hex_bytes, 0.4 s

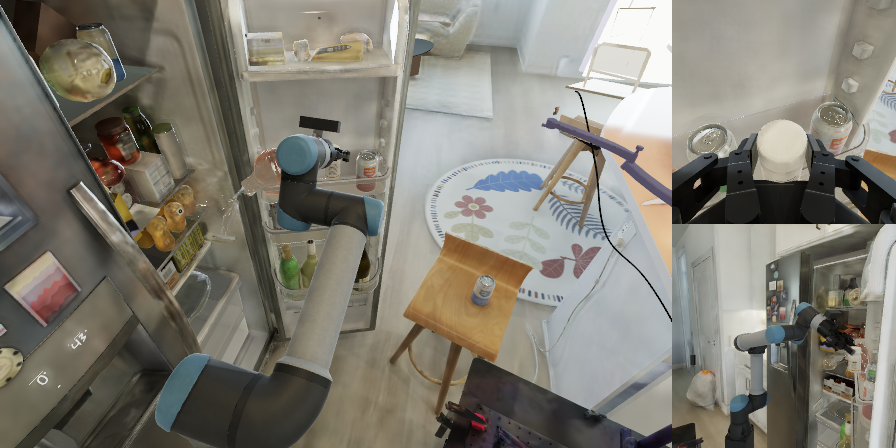R -14 537 838, 23 52 83, 96 1 -27, 41. Camera 1797, 0 69 72, 100 0 0

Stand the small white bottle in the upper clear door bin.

9DF81FB9472A7B586EFD8
